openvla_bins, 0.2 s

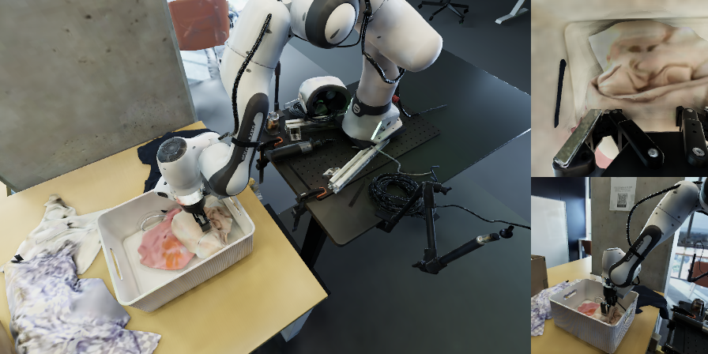R -209 142 891, 0 59 80, 53 68 -50, 60. Camera 868, 0 -60 -80

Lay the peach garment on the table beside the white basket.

128 130 131 128 128 128 173
